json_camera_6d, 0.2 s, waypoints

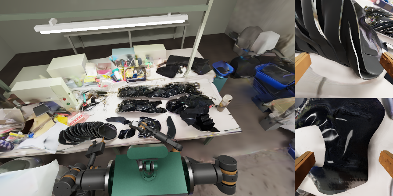R -130 294 1282, -42 36 83, 88 37 28, 67. L -427 377 1167, -4 -49 87, 92 -35 -15, 72. Camera 1213, -2 -65 -76
{"right": {"position": [-0.130, 0.294, 1.282], "rotation": [0.211, -0.855, 0.474, 0.884, 0.373, 0.280], "gripper": 0.067}, "left": {"position": [-0.427, 0.377, 1.167], "rotation": [-0.385, -0.799, -0.463, 0.922, -0.354, -0.155], "gripper": 0.072}}

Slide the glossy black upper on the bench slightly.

{"right": {"position": [-0.125, 0.287, 1.268], "rotation": [0.217, -0.852, 0.476, 0.882, 0.380, 0.278], "gripper": 0.066}, "left": {"position": [-0.428, 0.377, 1.167], "rotation": [-0.385, -0.799, -0.462, 0.922, -0.355, -0.155], "gripper": 0.072}}
